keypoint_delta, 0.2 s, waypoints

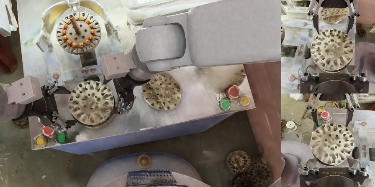R -84 753 175, -42 90 -12, -28 0 96, 80. L -176 752 148, 42 90 14, 31 1 -95, 80. Camera 836, 0 97 24, 100 0 0

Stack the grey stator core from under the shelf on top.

R494500496496498502496499492 L506501499503499506507498498
